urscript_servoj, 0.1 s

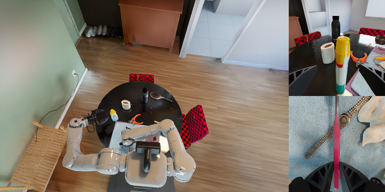R joints -23 -99 -21 -87 158 2 -73, 191 152 50, -1 0 -100, 26 -97 0, 9. L joints 96 -29 -89 -67 -47 -12 -68, 417 387 180, 57 -74 -34, -79 -61 0, 89. Camera -105 20 1429, 51 2 -86, 8 -100 2
servoj([-0.4056, -1.7215, -0.3729, -1.5174, 2.7526, 0.0341, -1.2727]) # right
rq_move(230) # right
servoj([1.6822, -0.5024, -1.5473, -1.1623, -0.8193, -0.2109, -1.1910]) # left
rq_move(1) # left

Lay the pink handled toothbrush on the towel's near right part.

servoj([-0.3247, -1.6396, -0.3799, -1.7167, 2.7406, 0.1050, -1.2915]) # right
rq_move(255) # right
rq_move(0) # left
